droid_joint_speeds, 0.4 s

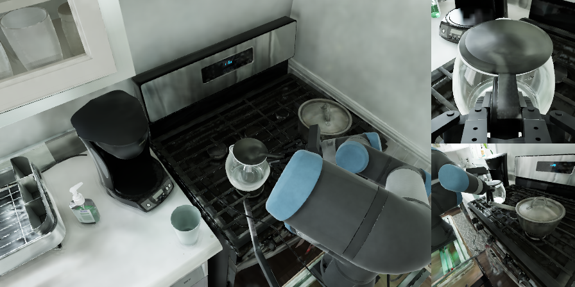R joints -251 -118 151 -92 -36 -128, 358 -23 162, 66 56 -50, 64 -77 0, 20. Camera -59 516 991, 53 -38 -75, -58 -81 0

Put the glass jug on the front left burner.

[0.00, 0.00, 0.00, -0.01, 0.00, 0.00, 1.00]
